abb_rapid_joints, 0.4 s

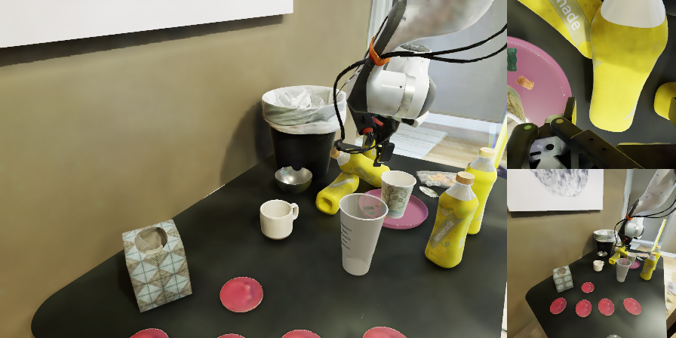R joints 2 36 -27 -120 48 168 74, 556 -319 130, 26 -21 -94, 63 -71 33, 88. Camera 219 573 564, 61 -65 -46, -75 -66 -5
MoveAbsJ [2.4,36.0,-27.1,-120.4,48.0,168.3,73.6], vmax, fine, tool0;
g_MoveTo 87.6;

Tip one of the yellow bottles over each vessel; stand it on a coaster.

MoveAbsJ [-4.5,45.1,-20.5,-111.5,51.0,170.3,69.8], vmax, fine, tool0;
g_MoveTo 88.0;
